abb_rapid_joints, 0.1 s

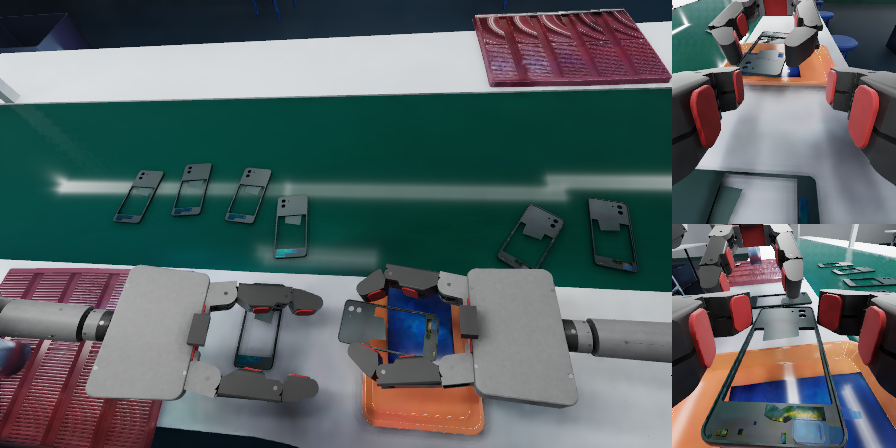R joints -33 70 -4 -76 -13 -25 70, 365 136 76, 6 97 -23, 100 -7 -5, 52. L joints -90 -69 74 -103 -91 104 75, 323 215 76, 4 -92 -39, -100 -3 -3, 106. Camera 250 113 615, 48 13 -87, 9 -99 -10
T_ROB_R: MoveAbsJ [-33.3,69.9,-4.1,-76.0,-13.2,-24.7,70.1], vmax, fine, tool0;
T_ROB_R: g_MoveTo 52.3;
T_ROB_L: MoveAbsJ [-90.4,-69.0,73.9,-102.8,-90.8,103.9,75.4], vmax, fine, tool0;
T_ROB_L: g_MoveTo 106.0;

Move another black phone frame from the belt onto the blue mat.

T_ROB_R: MoveAbsJ [-37.9,72.3,-1.1,-69.0,-13.3,-32.9,65.3], vmax, fine, tool0;
T_ROB_R: g_MoveTo 41.7;
